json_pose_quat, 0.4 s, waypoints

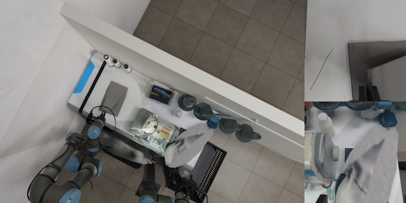R 374 -368 574, 48 -1 -88, -1 -100 1, 88. L 410 308 226, 35 24 -91, 93 2 37, 8. Camera 621 -26 1615, 4 2 -100, 46 -89 0
{"right": {"position": [0.374, -0.368, 0.574], "rotation": [0.005, 0.969, -0.006, 0.246], "gripper": 0.088}, "left": {"position": [0.410, 0.308, 0.226], "rotation": [0.050, 0.666, 0.713, 0.212], "gripper": 0.008}}

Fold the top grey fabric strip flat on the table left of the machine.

{"left": {"position": [0.407, 0.308, 0.200], "rotation": [0.049, 0.662, 0.717, 0.213], "gripper": 0.000}}
